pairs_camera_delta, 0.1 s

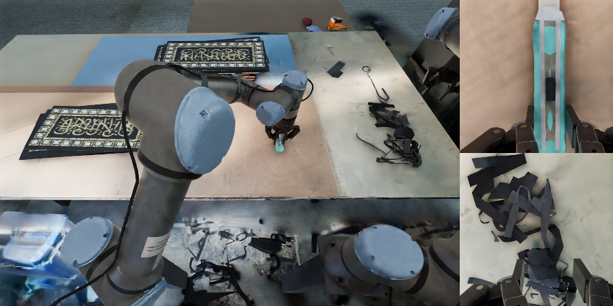R 761 -219 826, 1 57 82, 89 36 -26, 50. L 207 -49 931, 2 57 82, 100 1 -3, 31. Camera 763, -1 -57 -82

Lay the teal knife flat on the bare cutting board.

R: position x=+0 y=+0 z=+0 rotation rx=+0.0 ry=+0.1 rz=+0.0 grip=+1 | L: position x=+0 y=+0 z=+0 rotation rx=-0.1 ry=+0.1 rz=+0.0 grip=-24
